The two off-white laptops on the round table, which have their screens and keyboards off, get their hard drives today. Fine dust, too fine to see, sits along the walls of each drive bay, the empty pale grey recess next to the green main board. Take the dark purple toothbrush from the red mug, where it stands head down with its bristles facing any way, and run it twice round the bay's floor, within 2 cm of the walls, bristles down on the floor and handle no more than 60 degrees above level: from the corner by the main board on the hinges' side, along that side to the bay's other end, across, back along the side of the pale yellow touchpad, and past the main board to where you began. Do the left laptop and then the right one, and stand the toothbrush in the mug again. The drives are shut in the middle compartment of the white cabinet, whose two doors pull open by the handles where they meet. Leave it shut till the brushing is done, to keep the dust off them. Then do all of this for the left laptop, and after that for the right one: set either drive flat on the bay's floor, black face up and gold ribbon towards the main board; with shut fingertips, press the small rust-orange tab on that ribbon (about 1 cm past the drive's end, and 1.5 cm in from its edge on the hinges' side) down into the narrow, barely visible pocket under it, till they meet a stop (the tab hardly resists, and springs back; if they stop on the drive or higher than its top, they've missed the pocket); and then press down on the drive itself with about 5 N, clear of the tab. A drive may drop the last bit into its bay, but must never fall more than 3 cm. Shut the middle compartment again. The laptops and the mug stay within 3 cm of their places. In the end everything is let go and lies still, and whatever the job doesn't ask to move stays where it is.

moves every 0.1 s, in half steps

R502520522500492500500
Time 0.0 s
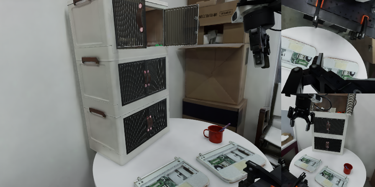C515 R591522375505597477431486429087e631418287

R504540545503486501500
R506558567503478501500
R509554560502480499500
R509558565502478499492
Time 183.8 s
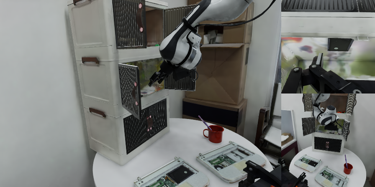C515 R516552484448573544435500424087e604448382

R447548544503502505500
R433558558504502507500
R429566568507504507500
R428568573509504506500
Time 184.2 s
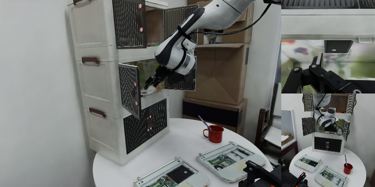C515 R508558488446572544435498424087e600456386

R433568574509504504500
R439564573508506502500
R452548560507504500500
R459542551503504498500
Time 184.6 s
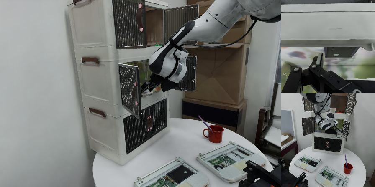C515 R501565494445570546434498425087e594466389

R465538545499502494500
R474530537499502494500
R474528535497502492500
R474528530497500492500
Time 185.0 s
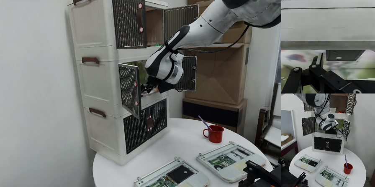C515 R499568498447572545434499425087e589471390

R475528527497500492500
R477524524499500494500
R478524521499500494500
R479524520497500495500
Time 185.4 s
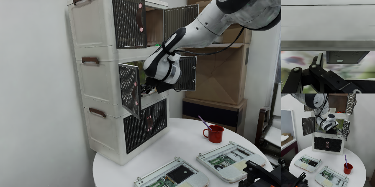C515 R497570499449574543434499425087e585473389

R479526520497500495500
R478526521497500495500
R479524520
R482520516
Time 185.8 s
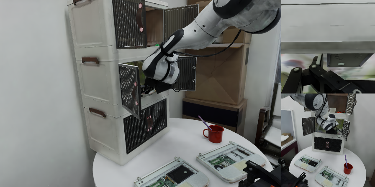C515 R496572501450576542434498425087e583476389

R482516513
R486512511
R486512508
R488510507
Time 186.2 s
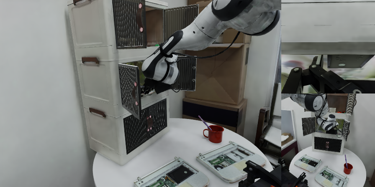C515 R496573501451576542434499425087e582477389

R488508507
R490506506
R496502505
hold
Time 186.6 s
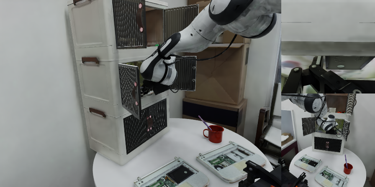C515 R494574502451576542434500425087e580479389

R504498502
R504498500
hold
R502500496
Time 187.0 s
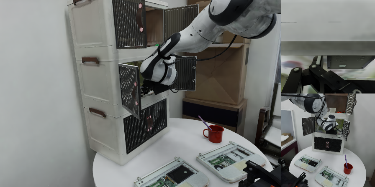C515 R494574503451576543434499425087e580480389

R501500497
R500500496
R501500497
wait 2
R501500497501500497460
R501500497499500498460
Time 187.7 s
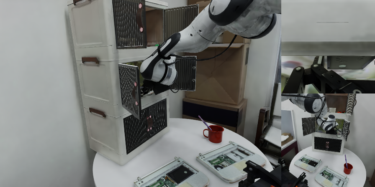C515 R494574503451576542434499425079e580480389

R501498497499500498460
R501498497500500500460
R501498497500500500460
R501498497500500500460
